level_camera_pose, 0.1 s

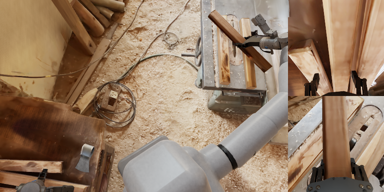R 539 921 627, -35 76 54, 81 -5 58, 53. L -445 922 -89, -32 94 5, -15 0 -99, 72. Camera 1003, 0 95 32, 100 0 0
R635730407465576554581495558053 L389730228468594505485500401072

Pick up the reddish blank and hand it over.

R635731407466576555581495558012 L389731228468595505485500401072
